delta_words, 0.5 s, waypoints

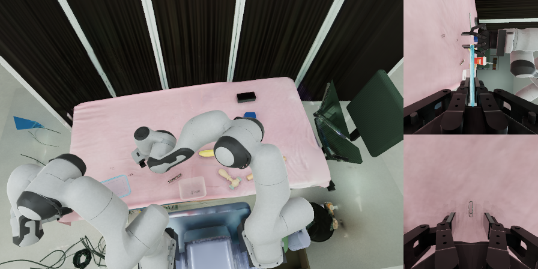R -271 1205 487, 1 100 0, -57 0 82, 40. L -530 1129 292, 90 16 40, 15 -99 7, 6. Camera 1243, -2 88 48, 100 2 0

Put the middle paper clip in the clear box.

R left 2 down 20 near 1 cw 1 L right 0 close 6
